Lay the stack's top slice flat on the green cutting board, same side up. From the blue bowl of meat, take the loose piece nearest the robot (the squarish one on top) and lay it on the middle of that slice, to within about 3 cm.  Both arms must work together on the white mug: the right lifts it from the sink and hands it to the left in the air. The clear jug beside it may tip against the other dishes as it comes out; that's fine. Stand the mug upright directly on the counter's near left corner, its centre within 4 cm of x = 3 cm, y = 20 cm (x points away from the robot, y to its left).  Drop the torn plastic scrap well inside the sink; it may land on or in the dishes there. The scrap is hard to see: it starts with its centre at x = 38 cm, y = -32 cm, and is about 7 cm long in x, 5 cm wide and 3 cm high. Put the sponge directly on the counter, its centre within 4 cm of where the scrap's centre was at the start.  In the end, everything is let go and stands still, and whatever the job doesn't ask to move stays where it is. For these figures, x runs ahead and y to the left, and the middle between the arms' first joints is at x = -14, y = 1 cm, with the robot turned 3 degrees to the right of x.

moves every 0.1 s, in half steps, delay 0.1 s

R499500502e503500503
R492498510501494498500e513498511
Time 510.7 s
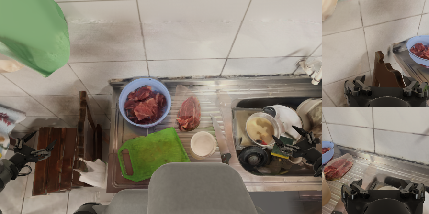C569 R612733313467556576591499541090e609701169 L388735309529558576594499465090e391702170

R481498523503484493500e528494522
R469498534504478489500e544492537
R459498543505470486500e553488549
R446500550507464484500e562486564
R437504554506458480500e569482576
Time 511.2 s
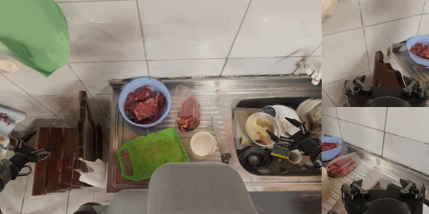C569 R605732321459556572582489556090e618699177 L388735309529558576594499465090e391702170

R420506554507452478500e573478592
R410508554507446478500e572476606
R401516550507440476500e569472621
R395522545508436473500e562470633
R389528534508432472500e552468644
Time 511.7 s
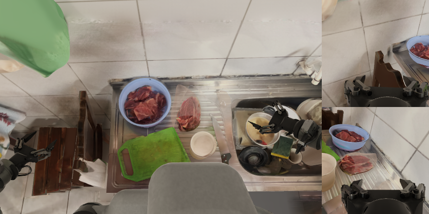C569 R584734334442562553544469584090e634694202 L388735309529558576594499465090e391702170

R385534527507430470500e540466653
R385540519507428470500e527464662
R389546509507426470500e512462666
R396552502507424468500e496464669
R401554496504422466500e480464669
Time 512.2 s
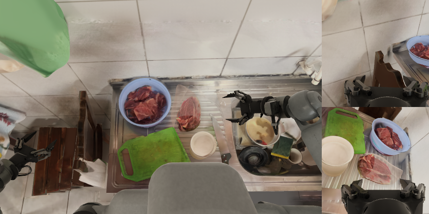C569 R558744338438576518476459588090e641685239 L388735309529558576594499465090e391702170

R413552496506424466500e464462664
R421550498509426467500e449466653
R431550495509428467500e439470644
R439548496509430467500e428472634
R446544498507432468500e419474621
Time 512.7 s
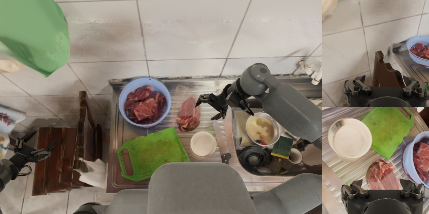C569 R539757337462592490417471548090e631677276 L388735309529558576594499465090e391702170

R451540503507436470500e416478608
R455534508508442473500e417480593
R461528507509448475500e420484578
R467524510509454477500e427486564
R469518509506462482500e434490552
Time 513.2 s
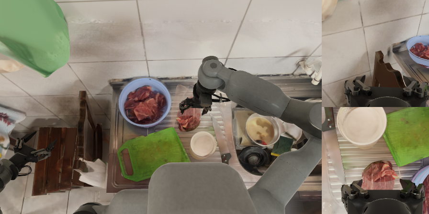C569 R530766339493599486400493497090e612672300 L388735309529558576594499465090e391702170

R475514508505470485500e444492540
R481510508504478489500e457494528
R488506503503486493500e475498516
R497504503501494498500e489500507
hold
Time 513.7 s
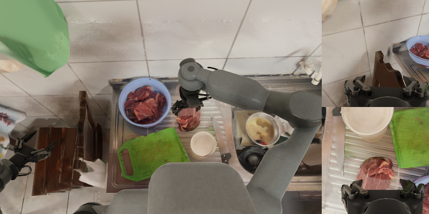C569 R525768341506599490403503476090e601671308 L388735309529558576594499465090e391702170

hold
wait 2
R501512498
R501524496
R503528493e488478503
R503528493e484468504
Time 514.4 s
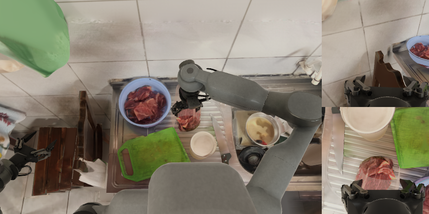C569 R525772340505599490403503476090e601671308 L388735309529558576594499465090e391702170

R508524500
R503526497
R500528492e487488505
R500530492e485484506
R505526497
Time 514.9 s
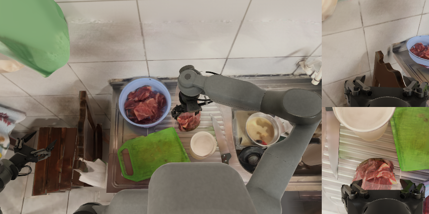C569 R525779339505599490403502476090e598668309 L388735309529558576594499465090e391702170

R503526495
R503530493
R501524494
R501516496e491494504
R500510498e489488505
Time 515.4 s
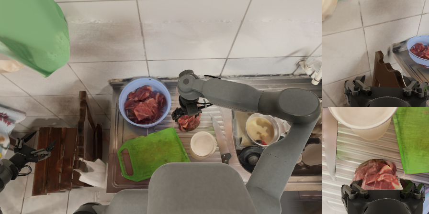C569 R526785338506599490403503476090e597669310 L388735309529558576594499465090e391702170

R503504503501502498494
R500500502500502498494
R500498500500500500488
R500498502500500500488
R500498500500500500488
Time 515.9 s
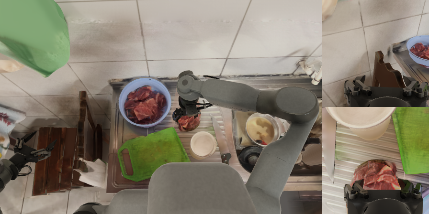C569 R526786338506599490403504476080e596668310 L388735309529558576594499465090e391702170

R500498500500500500488
R500500500500500500488
R500500500500500500494
R500500500500500500494
R496496491500508500494
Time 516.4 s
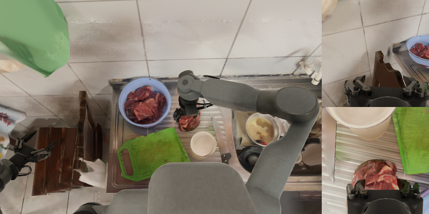C569 R526786338506599490403504476074e596668310 L388735309529558576594499465090e391702170

R490494484500516500504
R486494476500516500500
R486494476500516500500
R490496482500510500500
R488496484500510500500
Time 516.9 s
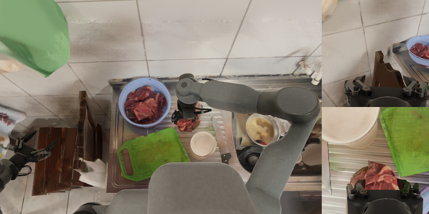C569 R524785334505599489401504489074e596667310 L388735309529558576594499465090e391702170

R483496481500514500500
R483496481500512500500
R481496482500510502500e488484503
R479496480500510502500e486482503
R480496478502510500500
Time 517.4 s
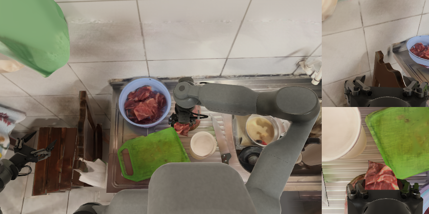C569 R520784329503599488400503501074e595665310 L388735309529558576594499465090e391702170

R481498482500508500500
R479498482500506500500
R476498483500506500500
R474498477500504500500
R477498479500504500500
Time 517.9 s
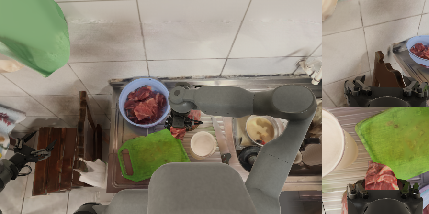C569 R515784325503599489400504509074e592664312 L388735309529558576594499465090e391702170

R481498482
R482496486500502500500
R482494486
R482492486500502502500
R483492488
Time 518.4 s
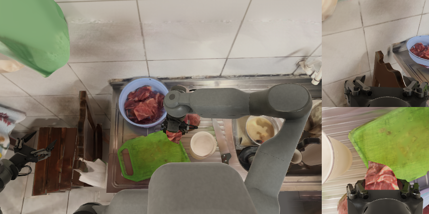C569 R511783321503599489401504512074e589663313 L388735309529558576594499465090e391702170

R483494490500502500500e484486504
R484494491e482486504
R488494494
R490496494500502500500
R483490490
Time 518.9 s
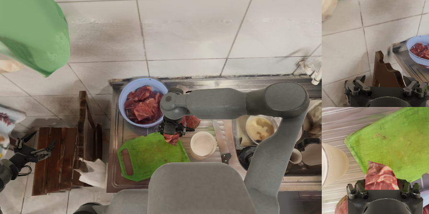C569 R508782319503599488401504513074e586662313 L388735309529558576594499465090e391702170

R478484487
R476482485
R481486488500500502500
R488492493
R495496497e494490499
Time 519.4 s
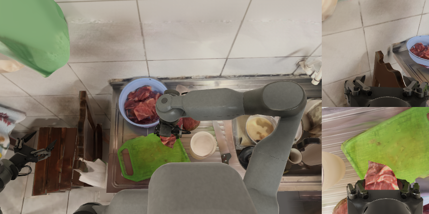C569 R504779316502599488401504514074e584660314 L388735309529558576594499465090e391702170

R496498501
hold
hold
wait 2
R491504488e493508504
R474516459501500498500e479528515
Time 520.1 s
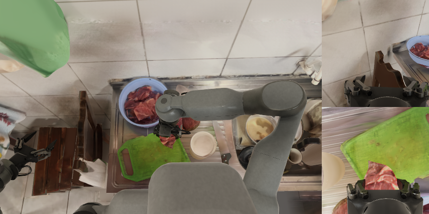C569 R504779315502599488401503515074e583661314 L388735309529558576594499465090e391702170

R453526423e465554527
R441528395496498501500e455570529
R443522396e458568524
R462512425497498503500e471548515
R483504463e487522507
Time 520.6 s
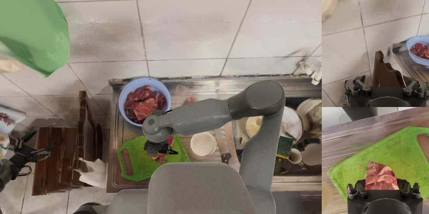C569 R493784298502599489401504516074e575672319 L388735309529558576594499465090e391702170

R496502491
hold
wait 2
R500510500
R500522500
R502528500
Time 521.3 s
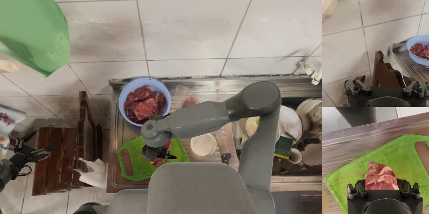C569 R491785295501599488401503516074e574674320 L388735309529558576594499465090e391702170

R501526498
R501518498
R504514499
R502508500500500498516
R502504500500500498516
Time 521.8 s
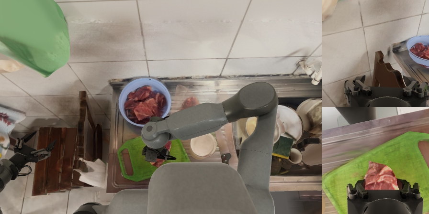C569 R491790295501599488401503516075e573677320 L388735309529558576594499465090e391702170

R502502500500500500512
hold
hold
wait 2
R502488500
R500476500
